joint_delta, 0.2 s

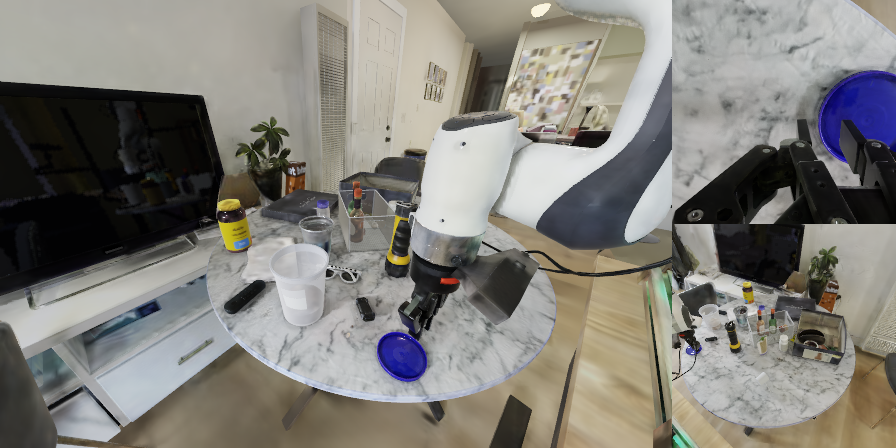R joints 19 25 11 -146 -39 171 67, 332 258 45, 0 -1 -100, 1 100 -1, 28. Camera 227 547 391, 69 -57 -45, -64 -77 0

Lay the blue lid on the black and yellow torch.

R528533469518481519519499
